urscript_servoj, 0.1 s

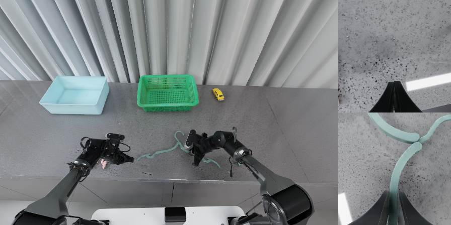R joints 21 90 -61 26 50 -60, 295 -111 57, 19 41 -89, 92 -39 2, 9. L joints -14 80 -53 -6 57 1, 263 222 54, 18 -12 -98, -20 -98 8, 0. Camera -47 16 788, 63 -3 -78, -2 -100 2
servoj([0.3589, 1.5759, -1.0581, 0.4462, 0.8749, -1.0429]) # right
rq_move(231) # right
servoj([-0.2506, 1.4046, -0.9271, -0.1006, 0.9916, 0.0168]) # left
rq_move(255) # left

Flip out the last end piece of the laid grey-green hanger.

servoj([0.1205, 1.6414, -1.1721, 0.5005, 1.0290, -1.3121]) # right
rq_move(255) # right
servoj([-0.2398, 1.3946, -0.9459, -0.1133, 0.9395, 0.0208]) # left
